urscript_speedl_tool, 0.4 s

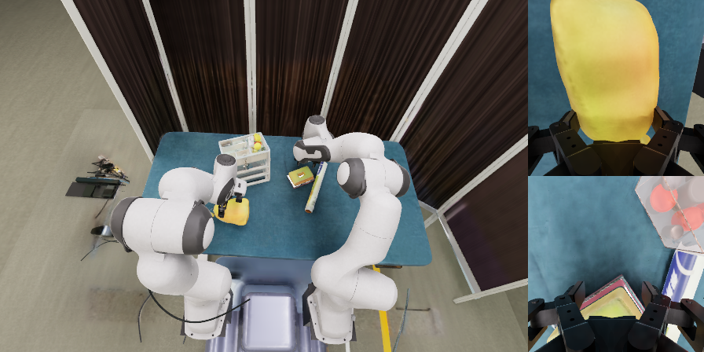R 230 1193 838, 0 100 0, 99 0 -17, 65. L -171 1130 554, -13 99 -9, -8 -10 -99, 77. Camera 1241, 1 84 54, 100 -1 0

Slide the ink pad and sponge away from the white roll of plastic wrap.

speedl(in_tool([0.000, 0.000, -0.001, 0.00, 0.00, 0.00]), a=5) # right
rq_move(60) # right
speedl(in_tool([0.000, 0.000, 0.000, 0.00, 0.00, 0.00]), a=5) # left
rq_move(141) # left
